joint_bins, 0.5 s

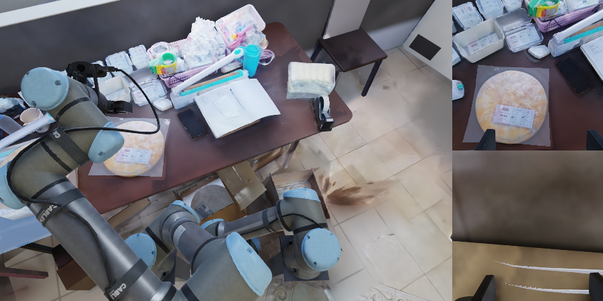R joints 8 -220 -78 28 61 -112, 221 -4 -678, 45 7 -89, -46 87 -16, 88. L joints -46 -53 -109 -85 71 41, 375 339 444, 51 1 -86, 0 -100 -1, 87. Camera -105 16 1074, 47 -1 -88, -3 -100 0

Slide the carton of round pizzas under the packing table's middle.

119 129 131 131 128 118 255 128 128 128 128 128 128 254
